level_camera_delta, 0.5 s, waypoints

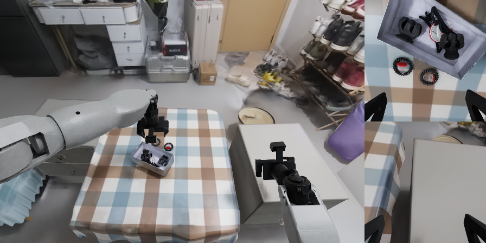R 355 629 376, 9 58 81, 99 -15 0, 89. L -119 653 518, 0 100 1, -100 0 -6, 89. Base. Camera 816, 1 73 68, 100 -2 0

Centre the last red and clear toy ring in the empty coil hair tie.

R500500500500500500499 L499502499500500500501 B500500500
